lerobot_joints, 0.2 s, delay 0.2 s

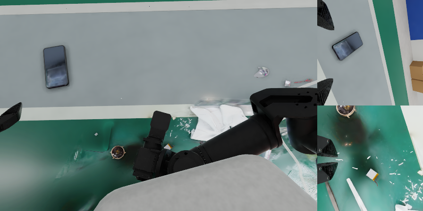R joints 112 -166 -66 -122 -148 -42 -78, 203 51 34, 0 0 -100, -27 -96 0, 9. L joints 11 15 44 -132 -19 55 -80, 383 438 207, 76 -31 -57, -38 -93 1, 92. Camera 153 28 851, 30 0 -95, 0 -100 0
{"right_j1.pos": 112.3, "right_j2.pos": -166.1, "right_j3.pos": -66.4, "right_j4.pos": -122.2, "right_j5.pos": -147.6, "right_j6.pos": -41.8, "right_j7.pos": -77.8, "right_grip.pos": 10, "left_j1.pos": 11.1, "left_j2.pos": 14.5, "left_j3.pos": 44.4, "left_j4.pos": -132.2, "left_j5.pos": -18.7, "left_j6.pos": 55.4, "left_j7.pos": -80.5, "left_grip.pos": 100}

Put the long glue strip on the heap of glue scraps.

{"right_j1.pos": 112.7, "right_j2.pos": -166.9, "right_j3.pos": -64.3, "right_j4.pos": -120.1, "right_j5.pos": -148.7, "right_j6.pos": -41.7, "right_j7.pos": -74.6, "right_grip.pos": 9, "left_j1.pos": 11.1, "left_j2.pos": 14.5, "left_j3.pos": 44.4, "left_j4.pos": -132.2, "left_j5.pos": -18.7, "left_j6.pos": 55.4, "left_j7.pos": -80.5, "left_grip.pos": 100}
